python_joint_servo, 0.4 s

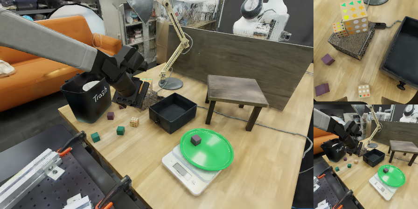R joints -5 123 88 -21 -16 -19, 503 -12 98, 57 23 -79, 33 -94 -4, 63. Camera 188 -396 473, 62 52 -59, 64 -77 0
arm.servo_j([-0.092, 2.141, 1.541, -0.365, -0.287, -0.326])
arm.gripper.move(0.063)

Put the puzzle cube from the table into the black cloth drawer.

arm.servo_j([-0.115, 2.135, 1.461, -0.332, -0.350, -0.442])
